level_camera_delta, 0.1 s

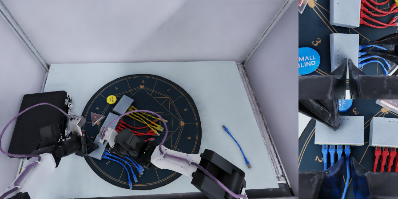R -144 805 191, -78 57 24, 29 0 96, 13. L -220 792 193, 58 66 49, 81 -51 -27, 0. Camera 837, 2 88 47, 100 -2 0

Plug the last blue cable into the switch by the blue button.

R511477497499500498508 L497515482489498505500
